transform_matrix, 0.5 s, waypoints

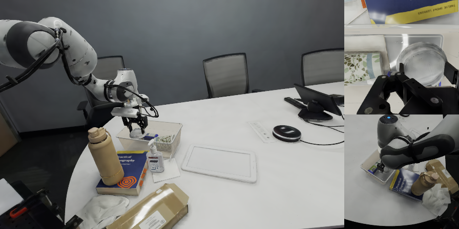R 694 124 112, -2 2 -100, -25 97 2, 70. Camera 118 -541 634, 72 52 -46, 54 -84 -10
matrix: -0.967 -0.254 -0.022 0.694 -0.254 0.967 0.015 0.124 0.018 0.020 -1.000 0.112; gripper: 0.070

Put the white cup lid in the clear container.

matrix: -0.965 -0.261 0.009 0.705 -0.261 0.965 0.007 0.124 -0.010 0.005 -1.000 0.036; gripper: 0.030
